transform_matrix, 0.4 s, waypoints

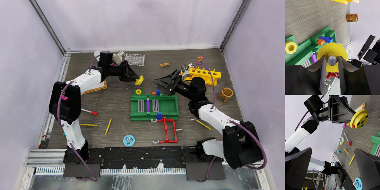R 295 -87 242, 60 80 -4, 24 -23 -94, 87. L 392 28 164, 26 -86 -44, -13 -49 86, 23. Camera -171 -29 950, 50 2 -87, -1 -100 -3
right matrix: 0.764 0.241 0.599 0.295 -0.556 -0.226 0.800 -0.087 0.328 -0.944 -0.039 0.242; gripper: 0.087
left matrix: 0.956 -0.135 0.261 0.392 0.166 -0.487 -0.858 0.028 0.243 0.863 -0.443 0.164; gripper: 0.023

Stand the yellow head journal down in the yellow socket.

right matrix: 0.798 0.244 0.551 0.310 -0.547 -0.087 0.832 -0.057 0.251 -0.966 0.064 0.268
left matrix: 0.948 -0.090 0.304 0.372 0.273 -0.255 -0.928 0.018 0.161 0.963 -0.217 0.224; gripper: 0.010
